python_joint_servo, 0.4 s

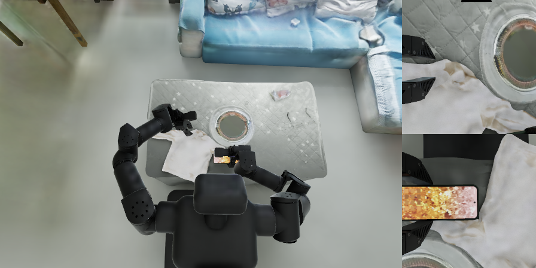R joints -17 -37 58 -119 51 64 86, 312 -130 51, 0 8 -100, 100 0 0, 67. L joints -73 33 -103 -68 33 24 -46, 494 116 45, 0 -33 -94, -100 -3 1, 34. Camera 45 49 1335, 31 0 -95, 1 -100 1
right.servo_j([-0.294, -0.644, 1.012, -2.085, 0.884, 1.125, 1.496])
right.gripper.move(0.067)
left.servo_j([-1.278, 0.571, -1.802, -1.192, 0.576, 0.417, -0.796])
left.gripper.move(0.034)

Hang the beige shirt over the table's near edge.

right.servo_j([-0.334, -0.658, 1.048, -2.083, 0.836, 1.152, 1.467])
right.gripper.move(0.026)
left.servo_j([-1.246, 0.548, -1.770, -1.089, 0.507, 0.326, -0.855])
left.gripper.move(0.035)
